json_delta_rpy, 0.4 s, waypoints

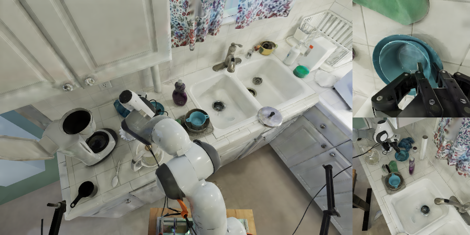R 649 337 243, 30 -14 -94, -51 82 -28, 18. Camera 67 134 1205, 51 2 -86, 2 -100 -1

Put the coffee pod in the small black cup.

{"arm": {"position": {"x": -5.1, "y": 2.8, "z": 19.1}, "rotation": {"roll": 0.1, "pitch": 0.0, "yaw": -0.1}, "grip": 0.27}}
